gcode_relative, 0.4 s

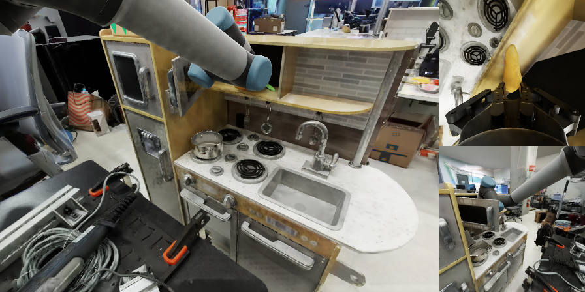R 951 64 348, 71 -7 -70, 57 63 52, 31. Camera 260 -327 581, 64 54 -55, 63 -77 -3

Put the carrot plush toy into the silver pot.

G91 G1 X-4.1 Y-2.3 Z2.0 A0.1 B0.0 C0.4 S0.0
